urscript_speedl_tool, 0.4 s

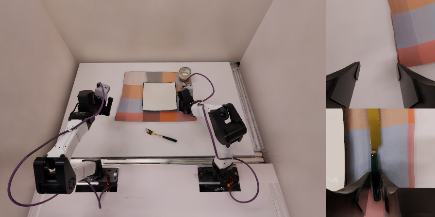R 124 945 572, 1 73 69, 100 -1 0, 14. L -327 821 505, 10 60 79, 95 18 -26, 60. Camera 966, 0 86 51, 100 1 0

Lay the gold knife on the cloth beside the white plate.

speedl(in_tool([0.001, 0.001, -0.001, 0.00, 0.00, 0.00]), a=5) # right
rq_move(255) # right
speedl(in_tool([-0.004, -0.040, -0.019, 0.15, -0.10, -0.46]), a=5) # left
rq_move(68) # left
